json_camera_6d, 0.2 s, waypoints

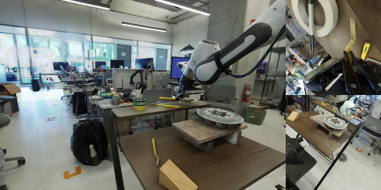R 204 18 816, -23 71 66, -25 62 -75, 8. Camera 358, 2 -98 -20
{"arm": {"position": [0.204, 0.018, 0.816], "rotation": [0.940, 0.340, -0.039, -0.254, 0.616, -0.746], "gripper": 0.008}}

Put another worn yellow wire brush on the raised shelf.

{"arm": {"position": [0.206, 0.030, 0.832], "rotation": [0.934, 0.349, -0.078, -0.292, 0.617, -0.731], "gripper": 0.000}}
